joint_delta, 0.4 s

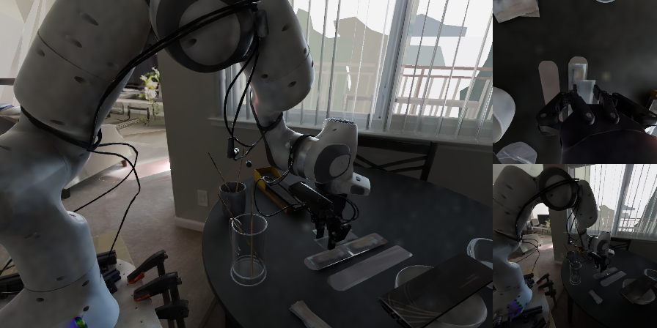R joints -31 38 22 -113 -26 146 18, 601 -89 51, 0 -2 -100, 15 99 -2, 45. Camera 52 -504 562, 51 76 -39, 83 -56 1

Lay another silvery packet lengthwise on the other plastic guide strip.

R432482511478515500422460
